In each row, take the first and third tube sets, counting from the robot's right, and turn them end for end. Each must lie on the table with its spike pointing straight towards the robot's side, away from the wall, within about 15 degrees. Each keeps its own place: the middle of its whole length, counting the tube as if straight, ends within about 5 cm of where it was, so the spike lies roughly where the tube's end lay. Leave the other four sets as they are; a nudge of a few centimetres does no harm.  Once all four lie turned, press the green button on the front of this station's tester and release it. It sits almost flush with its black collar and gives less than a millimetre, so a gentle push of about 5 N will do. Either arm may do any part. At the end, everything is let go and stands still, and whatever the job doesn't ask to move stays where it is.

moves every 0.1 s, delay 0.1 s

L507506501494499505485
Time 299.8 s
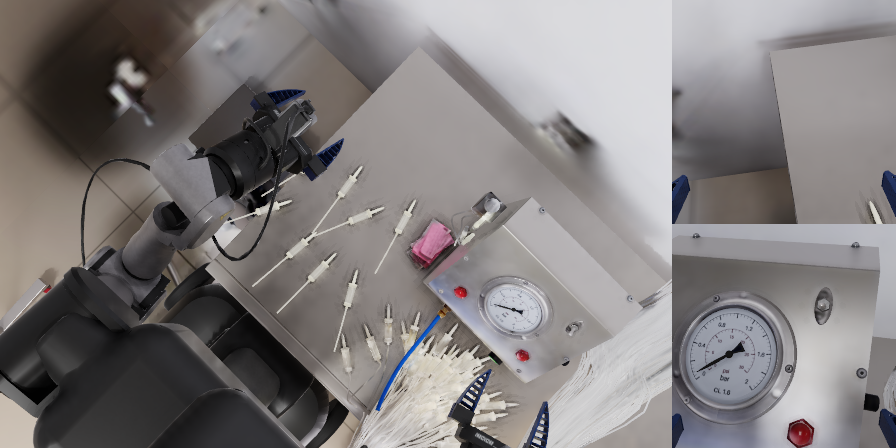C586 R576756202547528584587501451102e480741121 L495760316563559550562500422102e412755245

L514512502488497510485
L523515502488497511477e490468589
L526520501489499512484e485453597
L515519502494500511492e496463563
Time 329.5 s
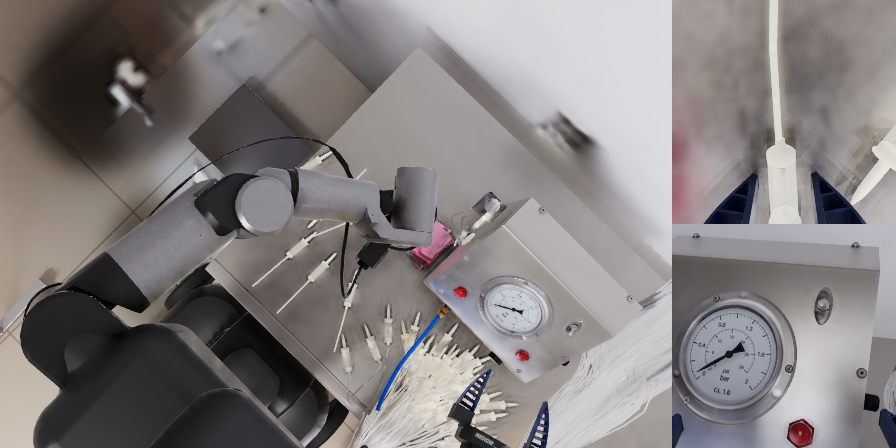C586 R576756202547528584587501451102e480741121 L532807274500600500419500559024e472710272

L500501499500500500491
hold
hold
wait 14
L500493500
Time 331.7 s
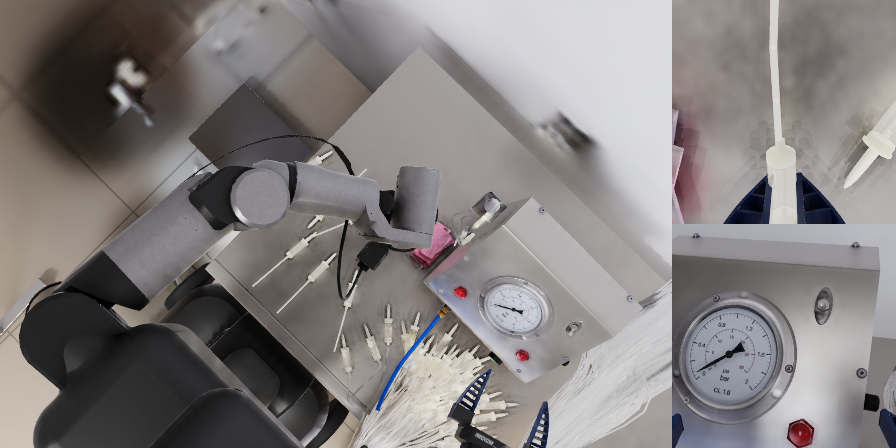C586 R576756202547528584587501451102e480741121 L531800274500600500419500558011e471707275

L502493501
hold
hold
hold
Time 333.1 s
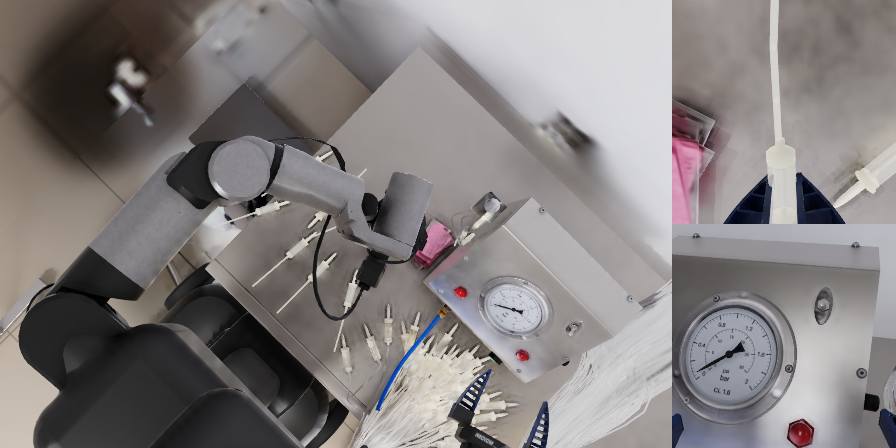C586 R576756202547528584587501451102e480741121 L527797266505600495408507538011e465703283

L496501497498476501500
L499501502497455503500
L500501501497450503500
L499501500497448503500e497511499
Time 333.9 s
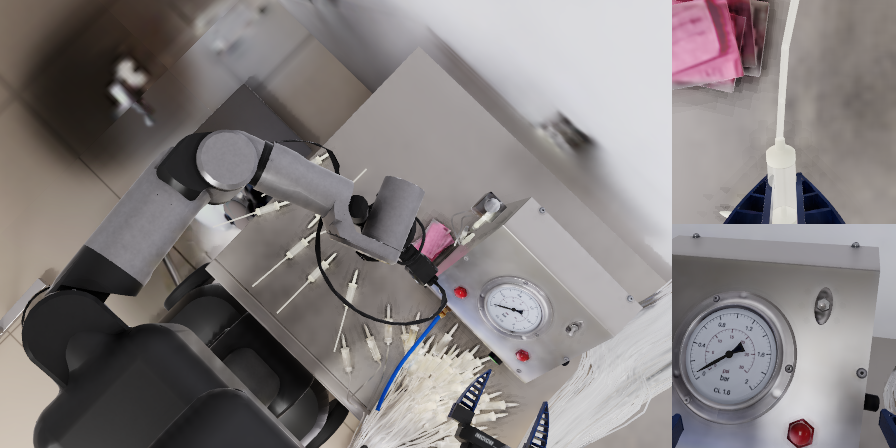C586 R576756202547528584587501451102e480741121 L525797264507600493447498415011e461707285

L500501500497447503500
L500501500497447503500
L499501499496449503500
L499501500496451503500
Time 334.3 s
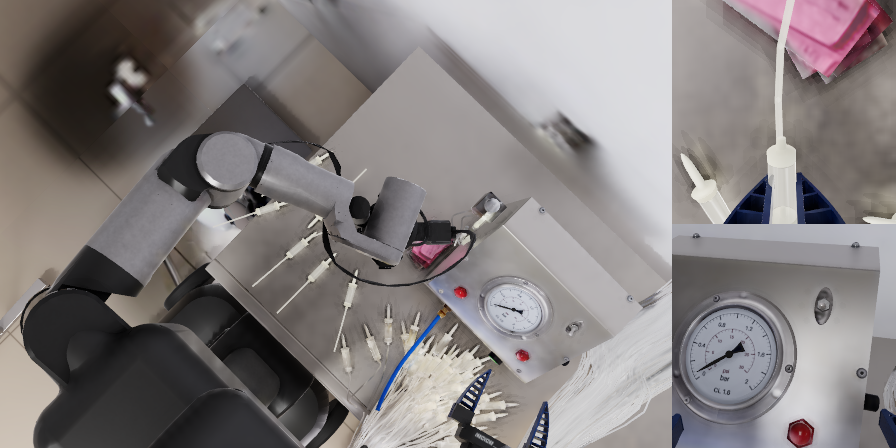C586 R576756202547528584587501451102e480741121 L525797264507600494516493402011e461708284

L500505496497465502500
L502508492498478501500
L502512490498484501500
L501514494498487501500
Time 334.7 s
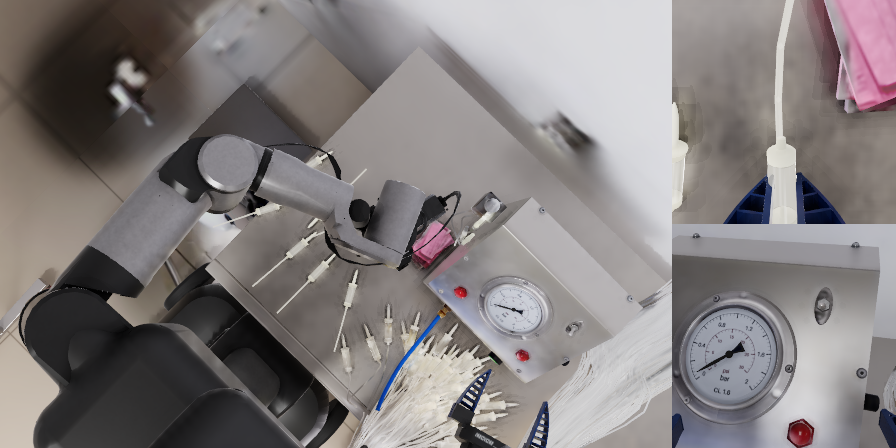C586 R576756202547528584587501451102e480741121 L526799262507599493562490422011e461711283

L500514495499489500500
L500509497500493500500
L499508498
L500508500
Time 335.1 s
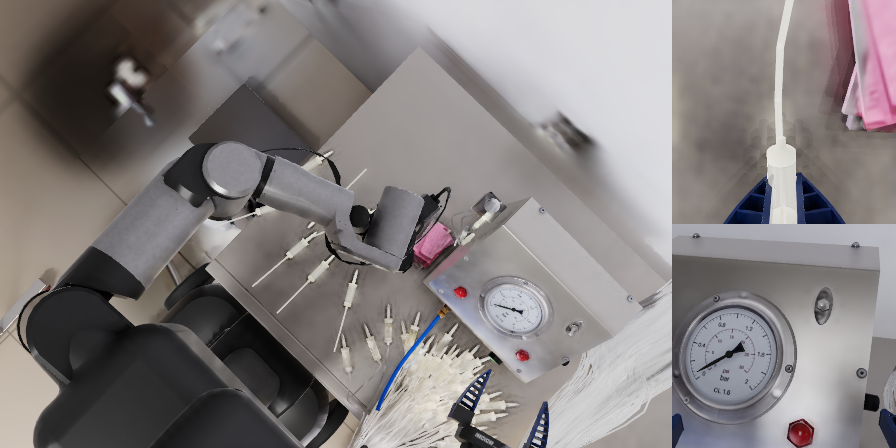C586 R576756202547528584587501451102e480741121 L526803260508599493570490429011e461714281

L499508500
L499507500
L499508500
L500507500
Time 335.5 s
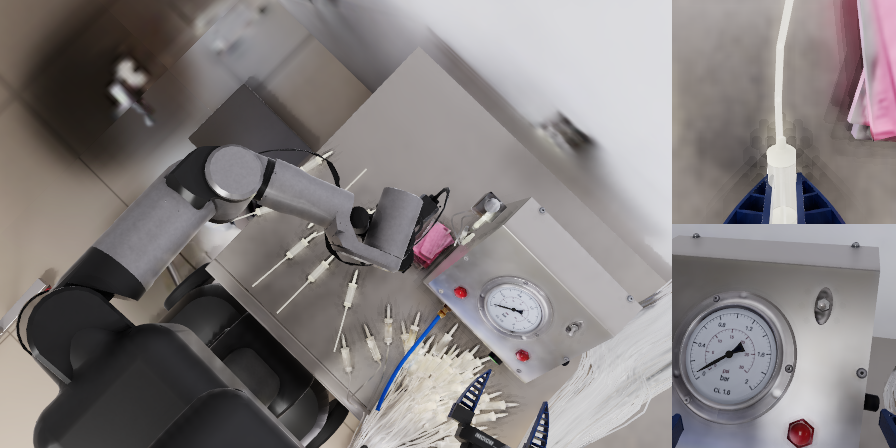C586 R576756202547528584587501451102e480741121 L526805260508599493570490430011e462715280

L500504500500500500516
L499503501500500500516e497507498
L499502501500500500509e497507498
L499502499
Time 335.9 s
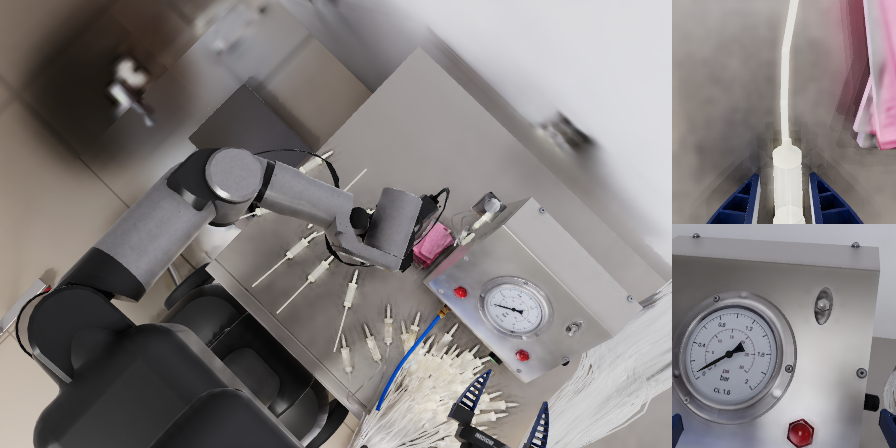C586 R576756202547528584587501451102e480741121 L526807260508599493570490429027e461717280

hold
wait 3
L499488501
L499475502
L500481503502523498500
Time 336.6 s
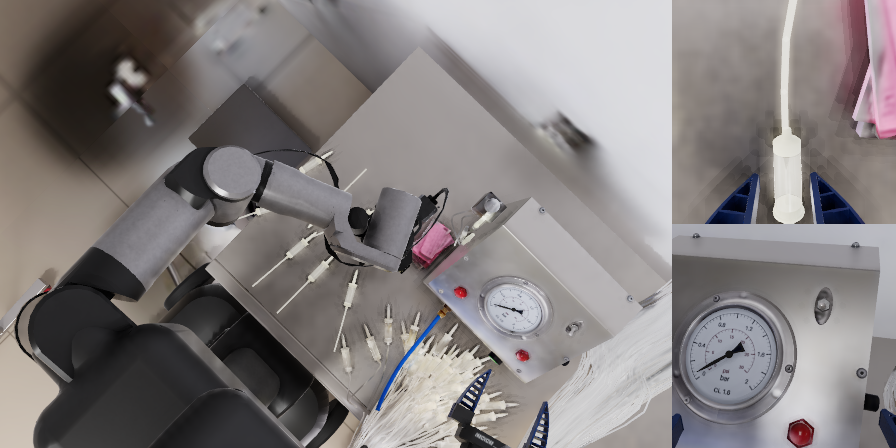C586 R576756202547528584587501451102e480741121 L526804260507599493570490429027e461716280

L501493502503546496500
L499500501504551496500
L500499502505551496500
L500499501504552497500
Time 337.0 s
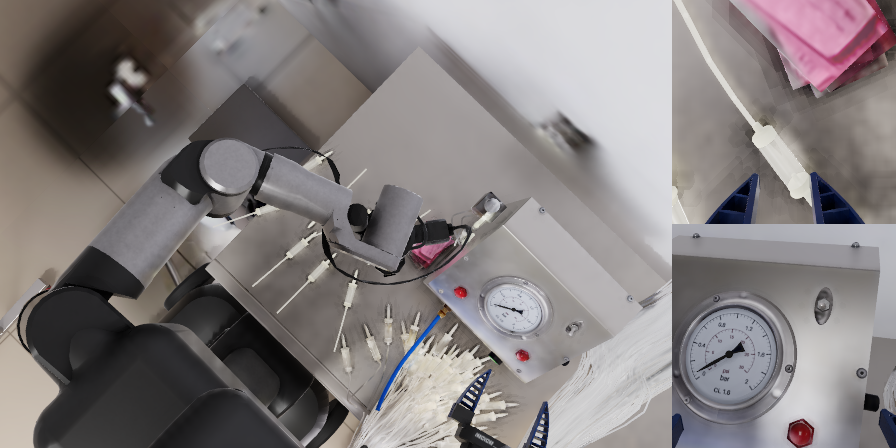C586 R576756202547528584587501451102e480741121 L526801260508599492512491401027e461713283

L500499502504553496500
L500500502505552496500
L499500502505552496500
L500499501504552496500
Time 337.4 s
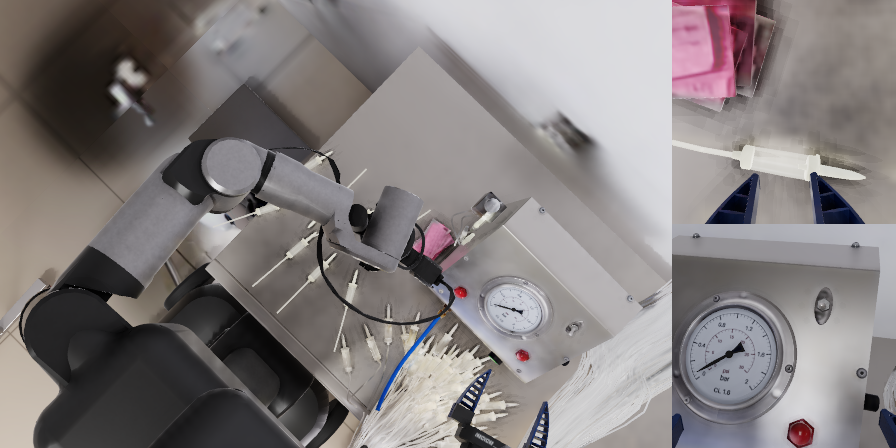C586 R576756202547528584587501451102e480741121 L526801260508599492435499424027e461710283

L500499502504551497500
L494493494504536499500
L488488486504521500500e498494504
L482487479503517501500e498494504
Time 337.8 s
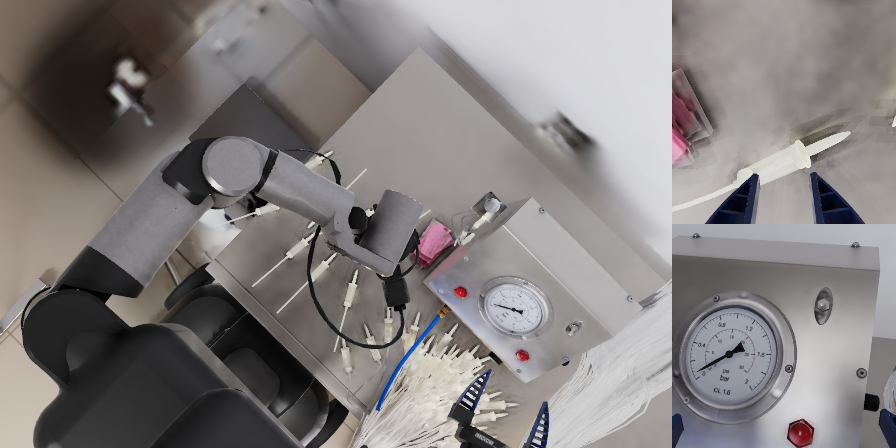C586 R576756202547528584587501451102e480741121 L524799258506600494403505477027e462708284

L480489476502514501500
L482491478503513501500
L483494478503512501500
L485496479502511501500
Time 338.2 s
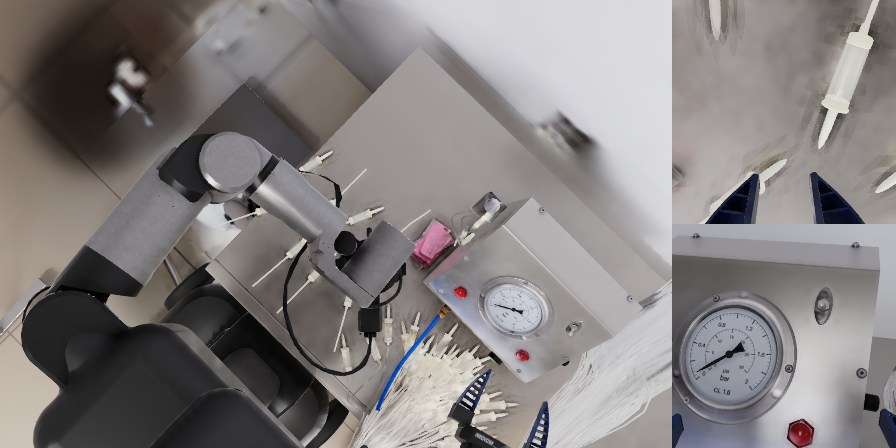C586 R576756202547528584587501451102e480741121 L516795249504600496400504497027e462706285

L487498481501509501500
L490498486502507501500e509488496
L492499489502506501500e509486496
L495498492501507501500
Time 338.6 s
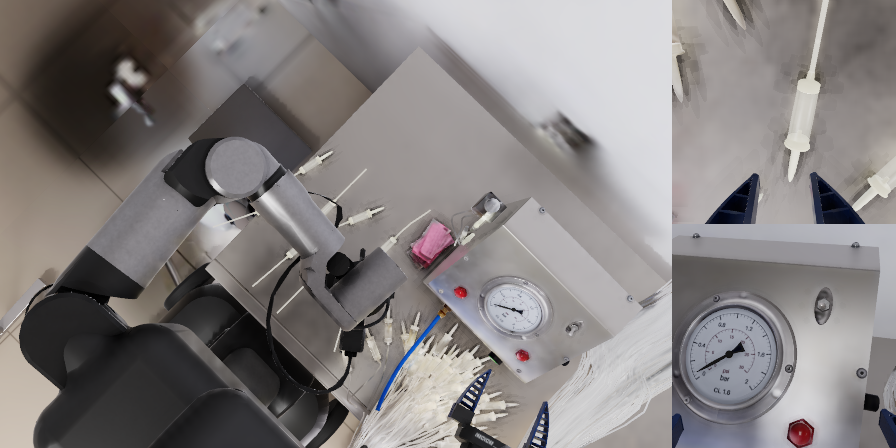C586 R576756202547528584587501451102e480741121 L511795241502600498400502509027e464704284

L496498492501506501500
L497498493501506500500
L496498494501505500500
L497498495501505501500e507488496
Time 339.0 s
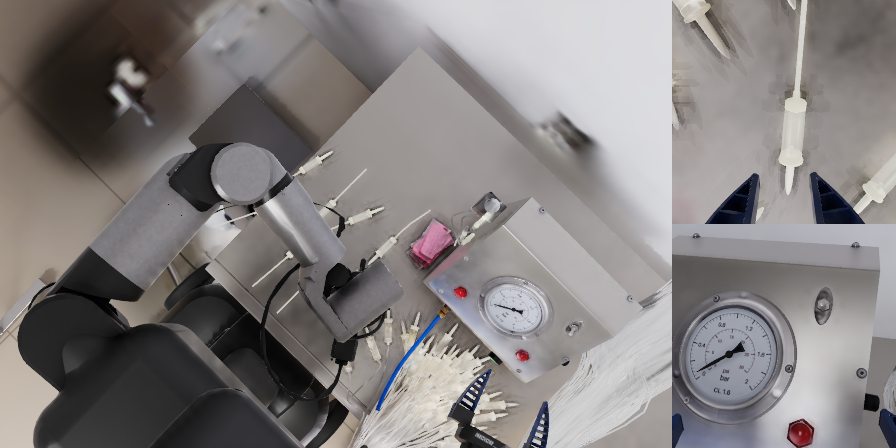C586 R576756202547528584587501451102e480741121 L510794238501600499402501518027e466701282

L497498495501505501500e508487495
L498498497502505500500
L498499496501504500500
L499500498
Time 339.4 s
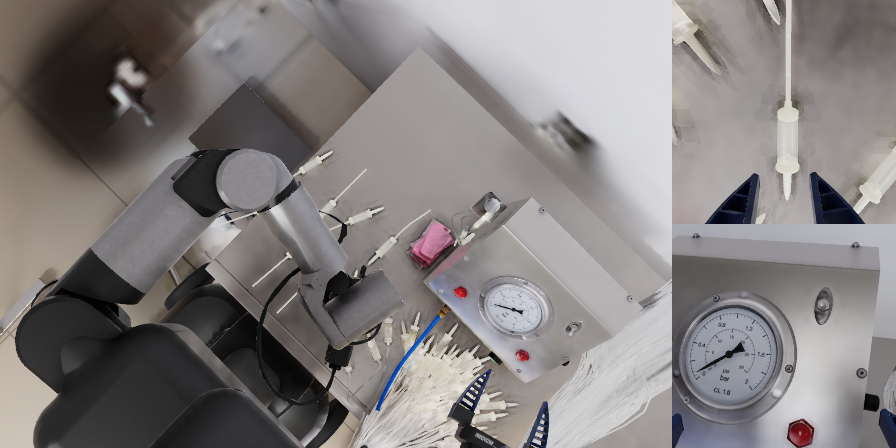C586 R576756202547528584587501451102e480741121 L509793236500600500403500524027e468698281

hold
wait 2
L500509502
L500518503500502500500
L498525502
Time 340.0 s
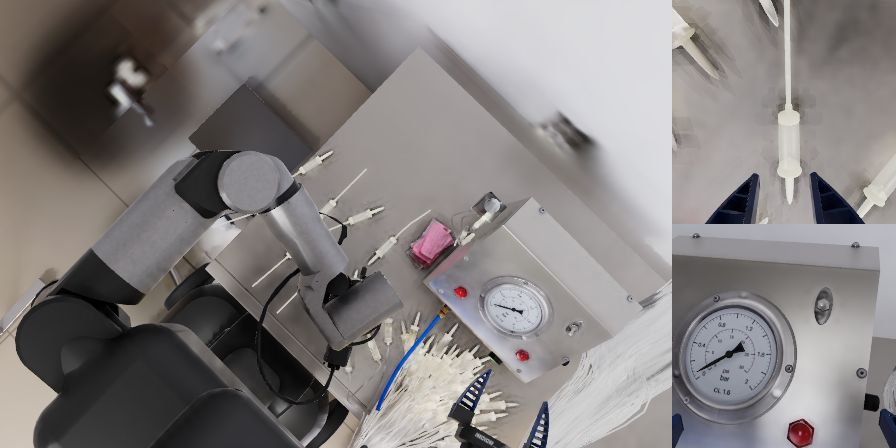C586 R576756202547528584587501451102e480741121 L509796236501600500403500526027e468700280

L498527502
L499522501
L499517500
L500511499
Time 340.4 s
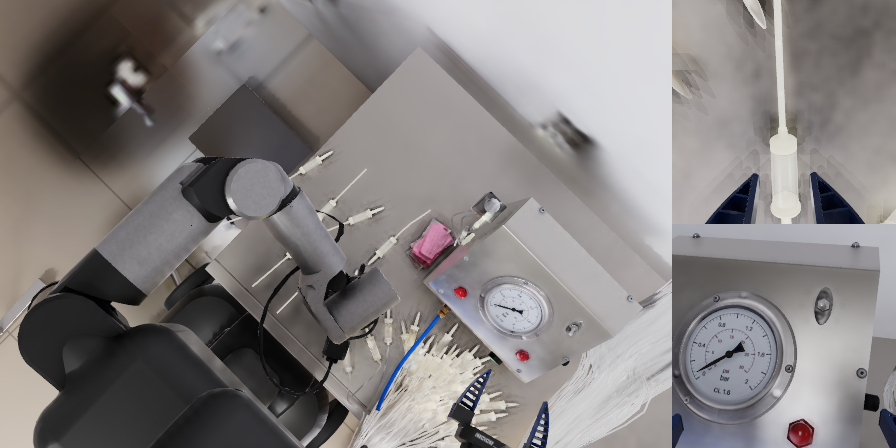C586 R576756202547528584587501451102e480741121 L509805237500600500404500527027e468705279

L499507499
L500503499500501500482
L500501500500501501482
L500501500500500500491
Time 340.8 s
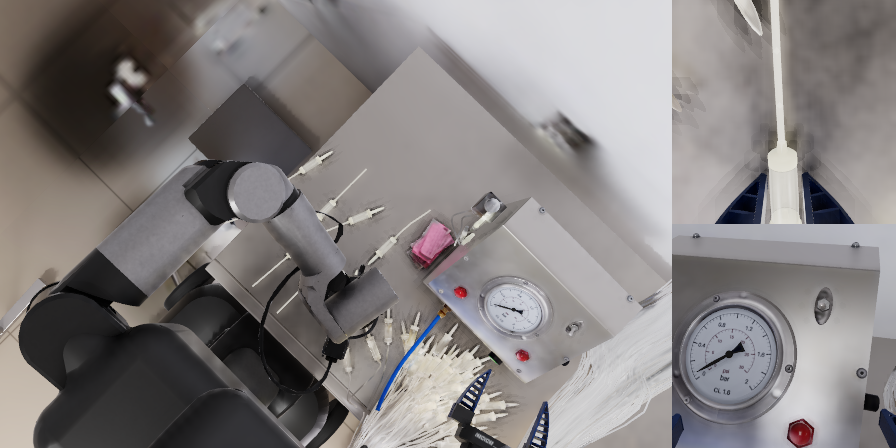C586 R576756202547528584587501451102e480741121 L509807237500600500404500528015e468706278

hold
hold
hold
L500494500
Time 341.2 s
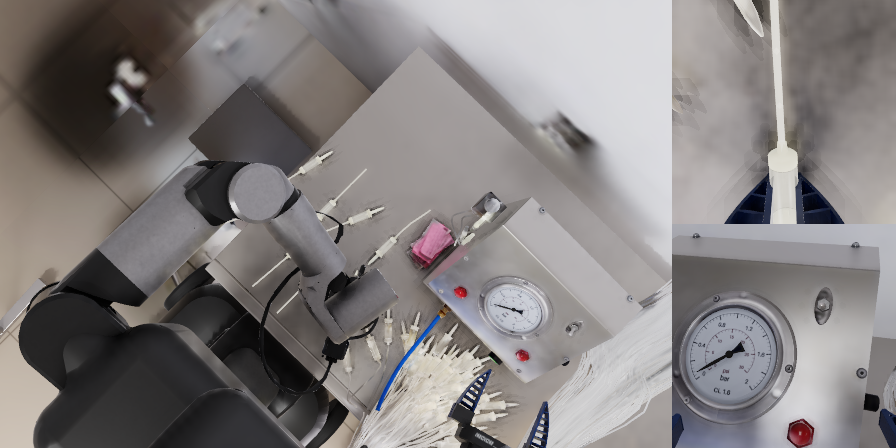C586 R576756202547528584587501451102e480741121 L509807237500600500404500528011e468706278

L500487500
L501477500
L501471501
L502481501
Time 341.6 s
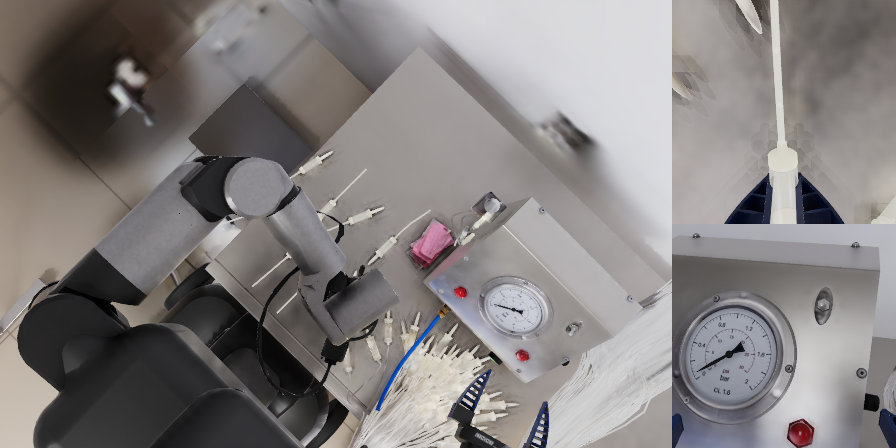C586 R576756202547528584587501451102e480741121 L508801237500600500404500527011e468703279

L502494501
hold
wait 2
L494497488498508498500
L487495476497515496500
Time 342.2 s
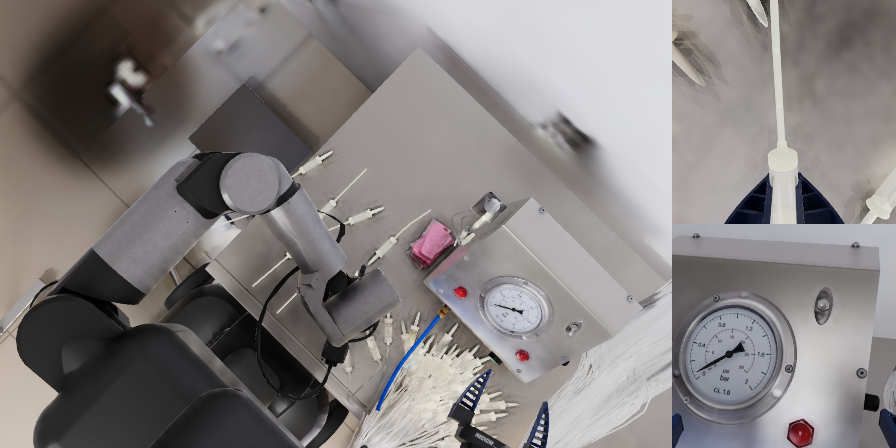C586 R576756202547528584587501451102e480741121 L508798235501600499405501531011e468700280

L490497482498533497500
L497500495501547498500
L501500502502550498500
L500500500502552499500e500498500
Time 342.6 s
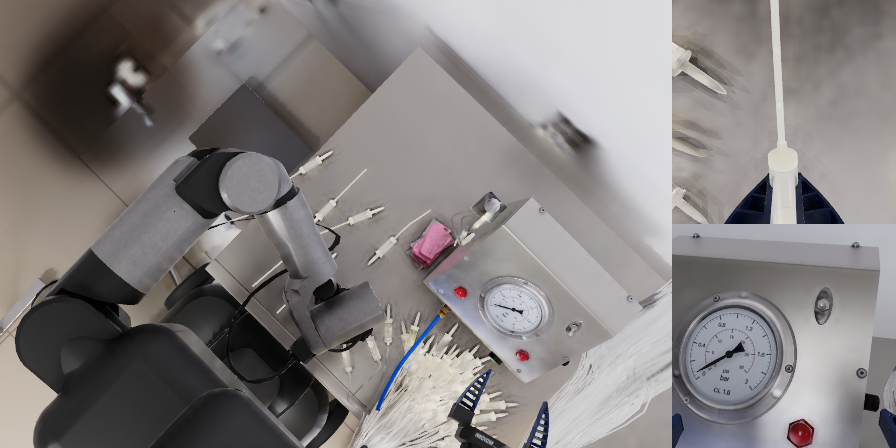C586 R576756202547528584587501451102e480741121 L505797231503600497434505575011e468698281

L500500500502552498500e499501501
L500500499501552498500
L500500499501553498500
L501500500502552498500
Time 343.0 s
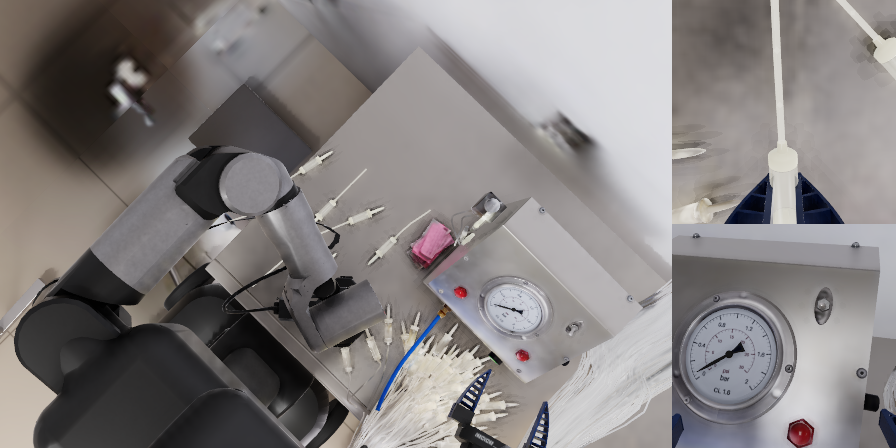C586 R576756202547528584587501451102e480741121 L505797231503600497510503599011e469697281

L501500501502552498500e500501500
L501500500502552498500e499504500
L500500499502552498500
L500500499502552498500
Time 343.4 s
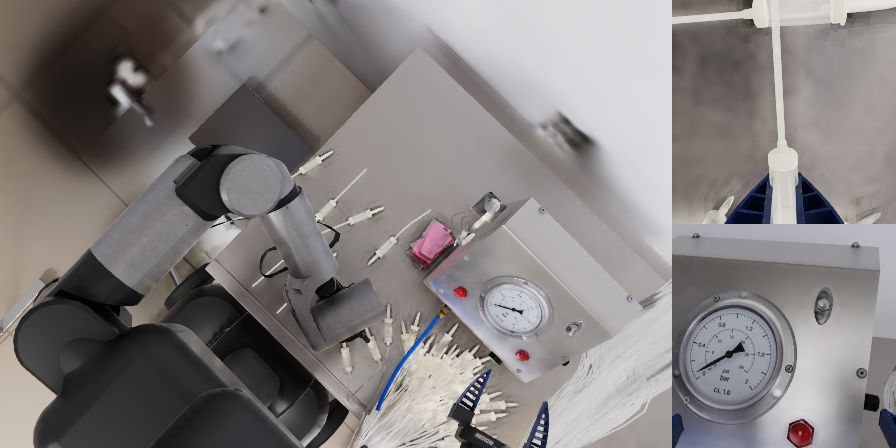C586 R576756202547528584587501451102e480741121 L505797231504600497585498552011e469695280

L500500499502553499500
L500500499502553499500e500504500
L502500500501550498500e498507501
L501501498500548498500
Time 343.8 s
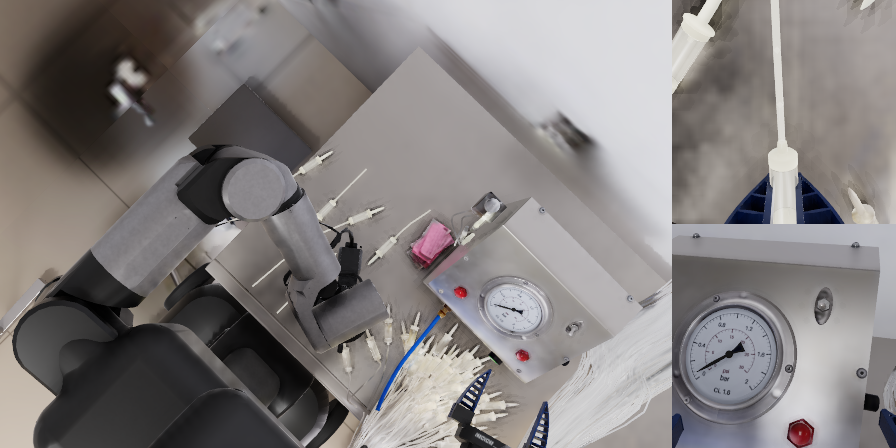C586 R576756202547528584587501451102e480741121 L505797231504600497598496483011e470694280

L496504491500534497500
L491507483499521497500
L491505486499512499500
L494508491499509499500
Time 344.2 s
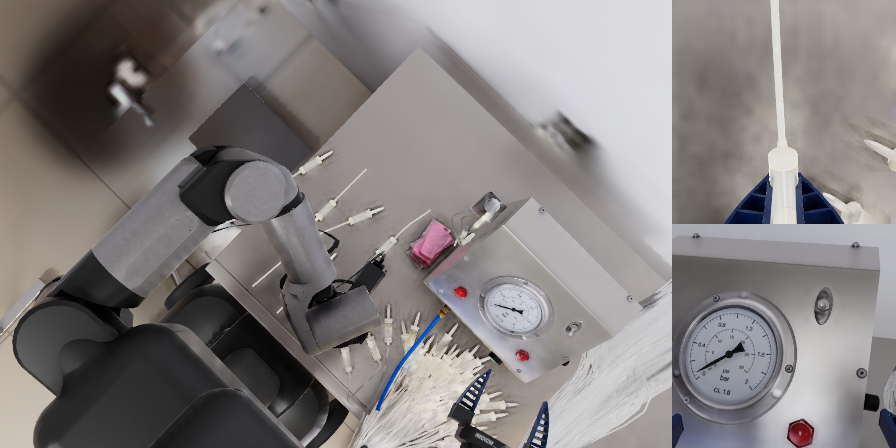C586 R576756202547528584587501451102e480741121 L503798227506600495581492442011e470695279

L496512491499511498500
L493512489499510498500
L495509492499508498500
L497509495499504500500
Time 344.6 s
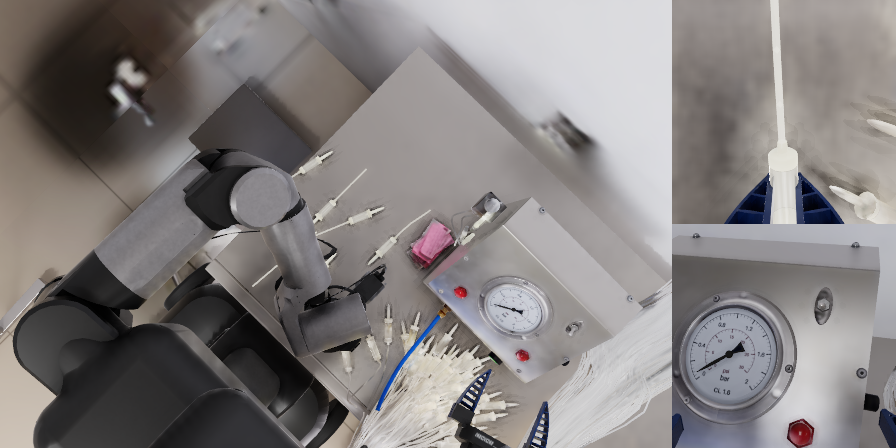C586 R576756202547528584587501451102e480741121 L501803224508599492572489431011e471696278

L499507499
L500506500
L500507499
L500507498
